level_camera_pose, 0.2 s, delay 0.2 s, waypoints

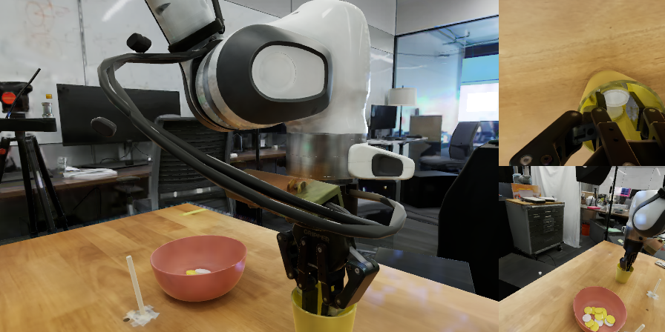R 80 232 345, -2 100 -3, -57 1 82, 28. Camera 296, 0 14 99, 100 2 0
R520558336498600497443501582028

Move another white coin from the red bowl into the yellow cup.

R521558337500600500443500582033
